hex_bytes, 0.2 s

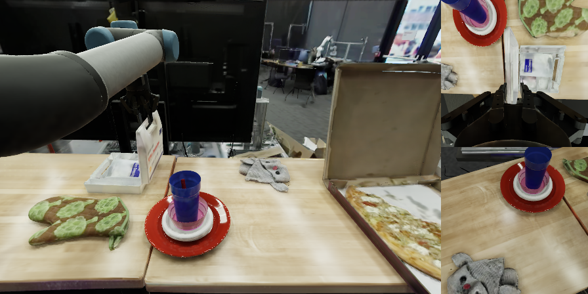R -262 283 732, 9 100 -1, -100 9 -1, 28. Camera 535, 2 47 88, 100 -4 0

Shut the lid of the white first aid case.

802A23809AB17F0804AB6
